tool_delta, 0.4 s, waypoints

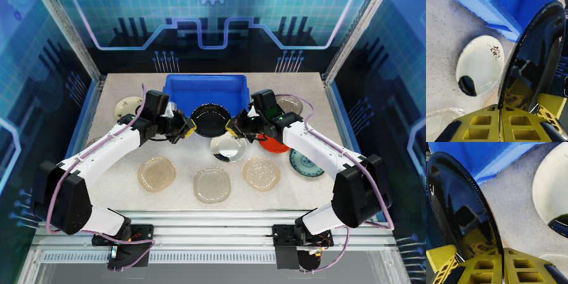R 57 677 446, -66 67 34, 58 75 -32, 3. L -69 671 441, 66 66 35, 58 -75 33, 3. Camera 846, 0 87 50, 100 0 0

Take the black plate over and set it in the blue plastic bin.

R500495501501499498497 L497498501501499500525
